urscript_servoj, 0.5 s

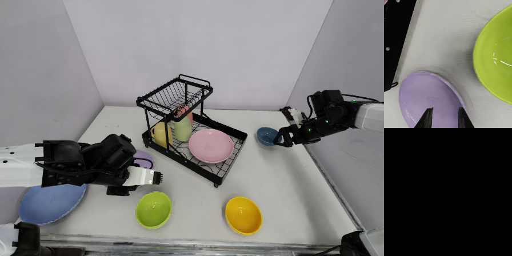R joints 1 85 62 -39 -14 -10, 361 -348 148, 45 25 -86, -31 94 12, 90. L joints -54 72 44 -32 -11 44, 206 177 111, 44 -26 -86, -89 3 -46, 29. Camera -90 4 591, 76 0 -66, 2 -100 1
servoj([0.0177, 1.4832, 1.0877, -0.6737, -0.2484, -0.1793]) # right
rq_move(15) # right
servoj([-0.9393, 1.2635, 0.7620, -0.5634, -0.1972, 0.7727]) # left
rq_move(177) # left

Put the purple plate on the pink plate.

rq_move(18) # right
servoj([-0.8601, 1.0603, 0.4919, -0.4496, -0.2109, 0.6757]) # left
rq_move(176) # left
